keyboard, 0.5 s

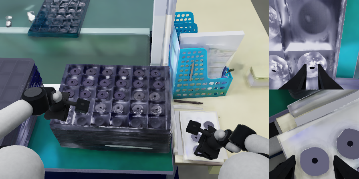R 236 896 448, -37 91 19, 45 0 89, 50. L -264 788 519, 3 100 9, -8 10 -99, 15. Camera 949, -1 77 64, 100 1 0

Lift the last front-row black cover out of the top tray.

R> r19 i1 j4 L> d2 r19 s1 k1 e1 l2 x5
